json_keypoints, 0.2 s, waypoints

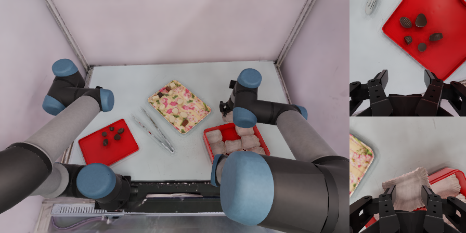R 315 -226 114, 9 2 -100, -24 -97 -4, 43. L 334 408 144, -1 1 -100, -94 34 1, 60. Camera -189 2 960, 51 3 -86, -1 -100 -4
{"right": {"points": [303.6, -229.2, 233.6, 322.3, -196.0, 115.5, 307.3, -256.9, 112.7]}, "left": {"points": [334.6, 407.3, 263.6, 296.4, 421.4, 143.9, 371.3, 394.7, 143.3]}}

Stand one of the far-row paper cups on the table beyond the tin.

{"right": {"points": [409.0, -220.1, 229.7, 427.4, -187.3, 111.4, 411.9, -248.6, 109.0]}, "left": {"points": [335.1, 408.0, 264.1, 297.0, 421.8, 144.4, 372.0, 395.3, 143.9]}}
